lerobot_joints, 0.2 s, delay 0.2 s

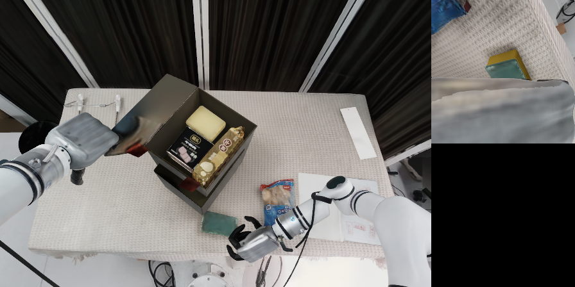R joints 66 -85 -12 -60 -157 78 -28, 249 -81 77, 35 28 -89, -82 56 -14, 86, tips -24 80 130, -33 151 138, -31 81 79, -47 80 71, -69 77 75. L joints -36 -42 -99 -118 -86 70 160, 366 236 354, -22 12 -97, 86 -46 -25, 86, tips 11 77 134, 24 149 145, 27 77 83, 41 81 70, 58 76 64. Camera 210 1 861, 37 -2 -93, 1 -100 2
{"right_j1.pos": 65.6, "right_j2.pos": -84.6, "right_j3.pos": -11.7, "right_j4.pos": -59.5, "right_j5.pos": -157.3, "right_j6.pos": 77.9, "right_j7.pos": -28.5, "right_grip.pos": 84, "right_thumb_x.pos": -23.9, "right_thumb_y.pos": 80.4, "right_thumb_z.pos": 130.0, "right_index_x.pos": -32.7, "right_index_y.pos": 151.2, "right_index_z.pos": 137.5, "right_middle_x.pos": -31.2, "right_middle_y.pos": 81.2, "right_middle_z.pos": 79.2, "right_ring_x.pos": -47.1, "right_ring_y.pos": 80.2, "right_ring_z.pos": 71.4, "right_little_x.pos": -69.2, "right_little_y.pos": 77.4, "right_little_z.pos": 75.5, "left_j1.pos": -36.2, "left_j2.pos": -41.7, "left_j3.pos": -98.9, "left_j4.pos": -118.1, "left_j5.pos": -85.8, "left_j6.pos": 69.9, "left_j7.pos": 159.6, "left_grip.pos": 85, "left_thumb_x.pos": 11.2, "left_thumb_y.pos": 76.8, "left_thumb_z.pos": 134.4, "left_index_x.pos": 23.8, "left_index_y.pos": 148.9, "left_index_z.pos": 144.7, "left_middle_x.pos": 27.1, "left_middle_y.pos": 77.0, "left_middle_z.pos": 83.0, "left_ring_x.pos": 40.9, "left_ring_y.pos": 80.7, "left_ring_z.pos": 70.2, "left_little_x.pos": 57.5, "left_little_y.pos": 76.4, "left_little_z.pos": 63.9}

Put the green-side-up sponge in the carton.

{"right_j1.pos": 66.8, "right_j2.pos": -86.3, "right_j3.pos": -11.3, "right_j4.pos": -57.7, "right_j5.pos": -156.6, "right_j6.pos": 77.8, "right_j7.pos": -27.2, "right_grip.pos": 89, "right_thumb_x.pos": -23.8, "right_thumb_y.pos": 81.0, "right_thumb_z.pos": 129.7, "right_index_x.pos": -32.8, "right_index_y.pos": 150.6, "right_index_z.pos": 137.6, "right_middle_x.pos": -31.2, "right_middle_y.pos": 81.2, "right_middle_z.pos": 79.2, "right_ring_x.pos": -47.1, "right_ring_y.pos": 80.2, "right_ring_z.pos": 71.4, "right_little_x.pos": -69.2, "right_little_y.pos": 77.4, "right_little_z.pos": 75.5, "left_j1.pos": -35.9, "left_j2.pos": -41.7, "left_j3.pos": -99.2, "left_j4.pos": -118.1, "left_j5.pos": -86.1, "left_j6.pos": 69.8, "left_j7.pos": 159.7, "left_grip.pos": 82, "left_thumb_x.pos": 11.2, "left_thumb_y.pos": 76.7, "left_thumb_z.pos": 134.5, "left_index_x.pos": 23.7, "left_index_y.pos": 149.3, "left_index_z.pos": 144.6, "left_middle_x.pos": 27.1, "left_middle_y.pos": 77.0, "left_middle_z.pos": 83.0, "left_ring_x.pos": 40.9, "left_ring_y.pos": 80.7, "left_ring_z.pos": 70.2, "left_little_x.pos": 57.5, "left_little_y.pos": 76.4, "left_little_z.pos": 63.9}
